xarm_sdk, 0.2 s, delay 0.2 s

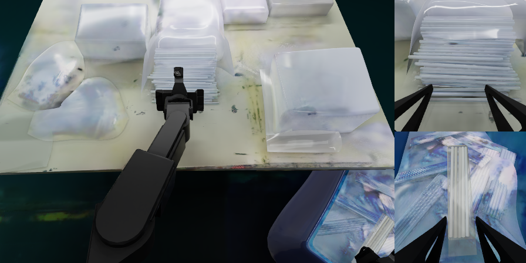R 268 -559 296, 44 -47 -77, -73 -68 0, 55. L 767 162 649, 78 2 -62, 2 -100 -1, 99. Camera 331 123 1280, 43 -2 -90, -2 -100 2
right.set_servo_cartesian([267.6, -558.7, 296.0, 179.8, -40.0, -47.0])
right.set_gripper_position(469)
left.set_servo_cartesian([767.3, 161.9, 649.2, -179.3, -51.4, 0.4])
left.set_gripper_position(845)

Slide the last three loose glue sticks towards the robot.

right.set_servo_cartesian([266.9, -553.9, 280.3, 180.1, -39.4, -47.2])
right.set_gripper_position(375)
left.set_servo_cartesian([767.3, 161.7, 649.2, -179.2, -51.5, 0.4])
left.set_gripper_position(849)
